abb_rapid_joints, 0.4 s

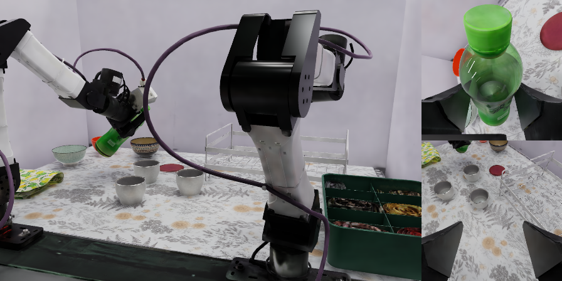R joints -13 56 43 -10 -66 -20, 278 -213 255, 57 81 -16, 82 -57 0, 86. L joints -18 91 50 19 -14 40, 455 229 161, 94 -4 -35, -28 -69 -67, 58. Camera -545 -325 374, 94 27 -23, 27 -96 0
T_ROB_R: MoveAbsJ [-12.8,55.6,42.6,-9.7,-66.2,-20.3], vmax, fine, tool0;
T_ROB_R: g_MoveTo 86.2;
T_ROB_L: MoveAbsJ [-17.7,90.6,50.0,19.3,-13.8,40.4], vmax, fine, tool0;
T_ROB_L: g_MoveTo 57.6;

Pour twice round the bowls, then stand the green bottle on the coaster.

T_ROB_L: MoveAbsJ [-23.8,87.7,47.2,16.3,-26.6,58.8], vmax, fine, tool0;
T_ROB_L: g_MoveTo 16.8;
